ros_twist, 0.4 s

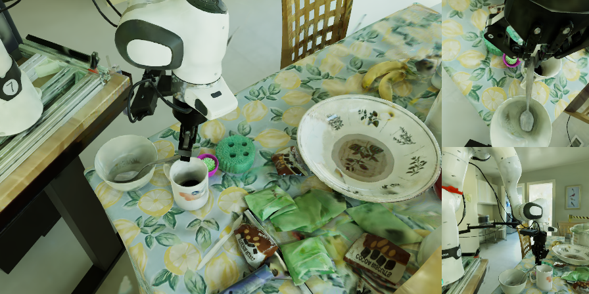R 439 71 113, -9 -15 -98, 38 -92 11, 15. Camera 729 -345 749, -28 57 -77, 90 44 0

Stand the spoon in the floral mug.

twist: {linear: {x: 0.001, y: 0.000, z: 0.071}, angular: {x: 0.00, y: 0.00, z: 0.00}}
gripper: {position: 0.000}
